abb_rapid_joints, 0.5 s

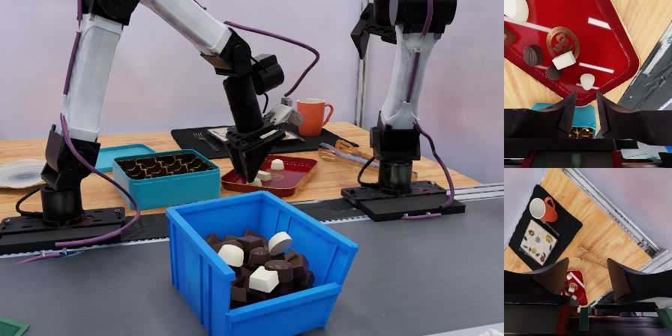R joints -17 65 73 -57 10 31, 266 -401 258, 56 -37 -74, -71 -67 -21, 84. L joints -68 108 72 -36 1 9, 141 -47 38, 9 -30 -95, -97 -23 -2, 43. Camera -860 203 354, 93 -24 -29, -25 -97 0
T_ROB_R: MoveAbsJ [-16.7,65.1,73.4,-57.0,10.2,30.5], vmax, fine, tool0;
T_ROB_R: g_MoveTo 84.4;
T_ROB_L: MoveAbsJ [-68.2,108.5,72.0,-35.5,1.1,8.6], vmax, fine, tool0;
T_ROB_L: g_MoveTo 43.3;

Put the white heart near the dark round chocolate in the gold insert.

T_ROB_L: MoveAbsJ [-68.2,108.6,74.1,-35.2,3.1,9.9], vmax, fine, tool0;
T_ROB_L: g_MoveTo 44.2;
